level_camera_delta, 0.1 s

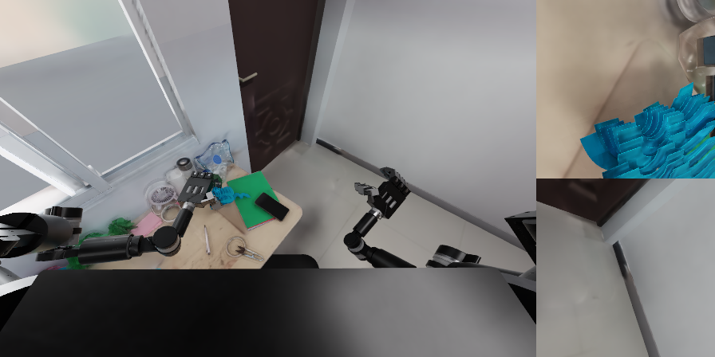R 468 723 492, -19 75 64, -98 -6 -21, 114, tips -112 -40 144, -162 -174 130, -136 -195 131, -109 -214 123. L -248 749 428, 11 99 -5, -50 10 86, 78, tips -107 49 141, -141 152 133, -113 168 129, -81 178 126. Base. Camera 819, -1 81 59, 100 1 0

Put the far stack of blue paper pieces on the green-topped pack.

R500500500t500500500i500500500m500500500r500500500 L536500535501504500499t500500500i500500500r500501500 B500500500
